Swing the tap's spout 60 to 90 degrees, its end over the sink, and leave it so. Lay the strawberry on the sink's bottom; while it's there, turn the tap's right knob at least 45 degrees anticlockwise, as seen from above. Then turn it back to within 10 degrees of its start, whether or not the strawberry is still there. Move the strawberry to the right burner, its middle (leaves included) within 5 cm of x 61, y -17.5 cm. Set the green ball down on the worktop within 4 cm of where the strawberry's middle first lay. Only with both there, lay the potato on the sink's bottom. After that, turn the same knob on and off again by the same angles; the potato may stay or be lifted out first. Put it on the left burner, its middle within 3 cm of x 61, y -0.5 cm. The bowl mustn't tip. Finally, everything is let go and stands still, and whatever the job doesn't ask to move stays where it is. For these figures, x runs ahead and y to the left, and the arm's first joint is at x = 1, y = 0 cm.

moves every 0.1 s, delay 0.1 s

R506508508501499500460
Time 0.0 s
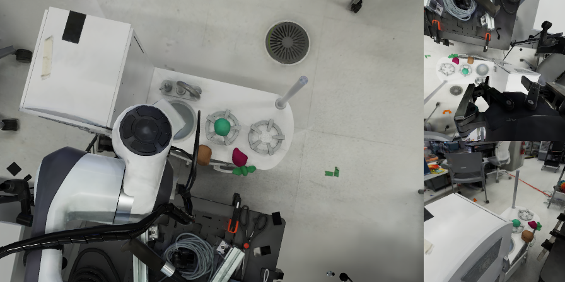C585 R454700261474597498404474505086e468592150

R511515516502498499460
R518524525503496499460
R523529531503495499460
R525531534503495499460
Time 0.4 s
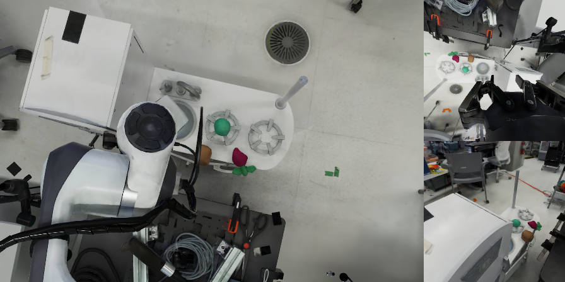C585 R456704264475597500403475503057e468593154

R526532535503495499460
R525532536503495499460
R524531535503495499469
R522532536503495499479
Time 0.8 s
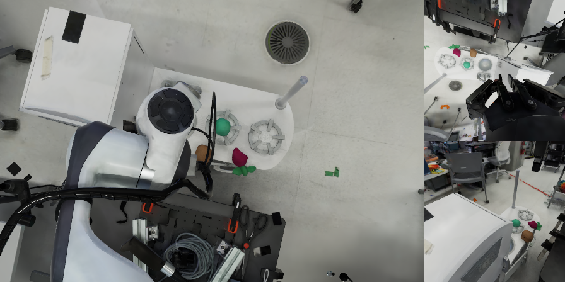C585 R463713273476597501403476498016e470595166

R522533536504495499489
R521533535504495499500
R520534534503496499500
R519535534503496500500
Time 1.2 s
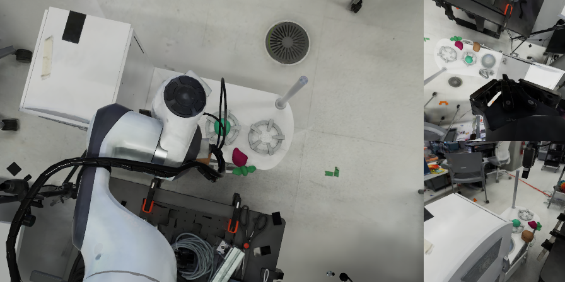C585 R469723282478597503403478493000e471599177

R518534534503496500500
R518536534504496500500
R518538533504496500500
R517537532504496500500
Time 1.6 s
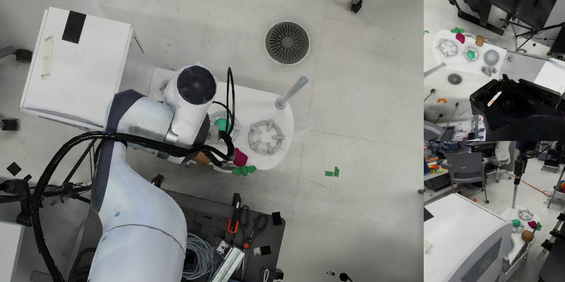C585 R474733290479598505403479489000e473605188

R516539532503496500500
R514539532503496500500
R513539531504496500500
R512540531504497501500
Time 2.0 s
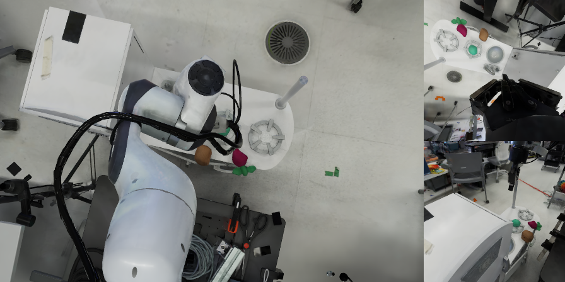C585 R479746298480598506403481485000e475613200

R512541531504497501500
R511540530504497501500
R511541531504497500500
R511541531504497500500
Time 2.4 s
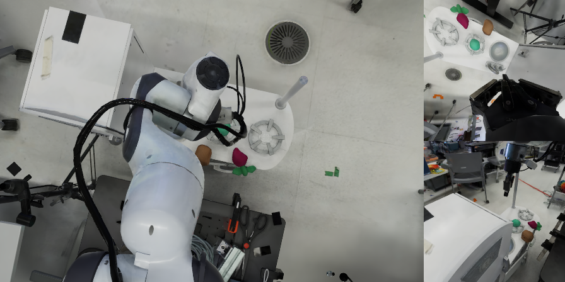C585 R482757304480598508403482482000e477621207

R510540531503497501500
R511541531503496501500
R512542532504496501500
R512541531504497500500
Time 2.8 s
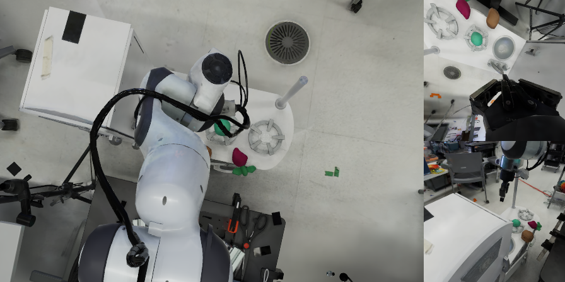C585 R485770311480598509404482479000e480633215

R511543530504497500500
R510544530504497500500
R508540527504497500500
R507542526503497500500
